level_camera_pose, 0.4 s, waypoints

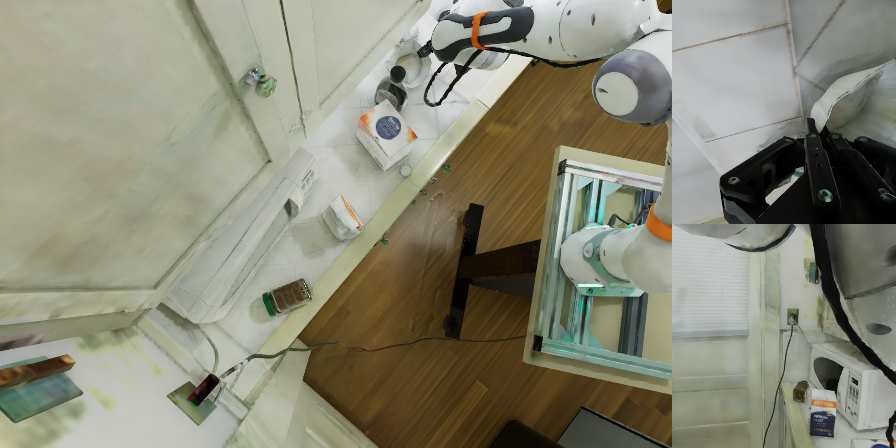R 254 1152 665, -36 92 14, -76 -20 -62, 1. Camera 1201, 1 99 15, 100 -1 0
R564788416464592514424480438001

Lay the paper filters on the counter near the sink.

R564788417463592516425481437022
